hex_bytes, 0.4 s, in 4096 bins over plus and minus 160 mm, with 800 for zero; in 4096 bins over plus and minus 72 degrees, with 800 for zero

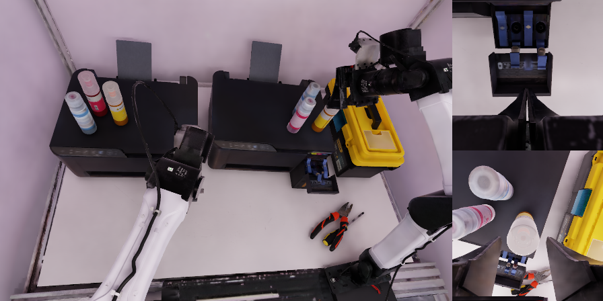R 388 507 471, -19 80 57, 95 1 30, 58. L -13 631 255, -3 87 50, 100 0 6, 0. Camera 821, 13 86 50, 99 -15 0

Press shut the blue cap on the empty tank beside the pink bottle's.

59B7736FA7B17E18AC958800800800800800800FFF
